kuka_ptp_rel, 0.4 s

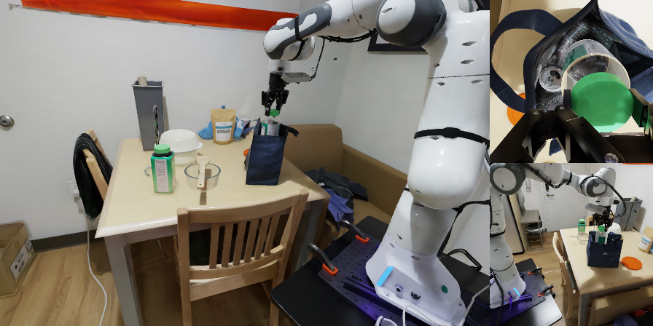R joints 6 11 -19 -100 4 114 -14, 620 -122 311, 7 -1 -100, 0 100 -1, 59. Camera -55 644 537, 67 -62 -42, -66 -75 7

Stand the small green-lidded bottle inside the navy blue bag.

PTP_REL {A1 -0.12, A2 2.15, A3 0.16, A4 -4.74, A5 1.03, A6 6.74, A7 -0.75}
GRIP(19.1)
